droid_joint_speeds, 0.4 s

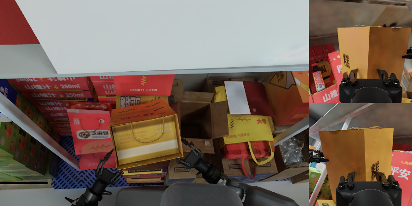R joints -35 14 -50 126 13 36 25, 350 -23 55, 52 82 24, 72 -57 38, 57. L joints 144 -17 -45 -134 9 -35 -51, 299 184 54, 84 -48 26, -36 -85 -39, 59. Camera 33 57 1077, 43 0 -90, 4 -100 2

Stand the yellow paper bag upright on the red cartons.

[0.15, 0.07, 0.05, -0.04, 0.40, 0.00, -0.28, 0.39, 0.05, 0.10, -0.25, 0.02, -0.38, -0.15, 0.17, 0.38]
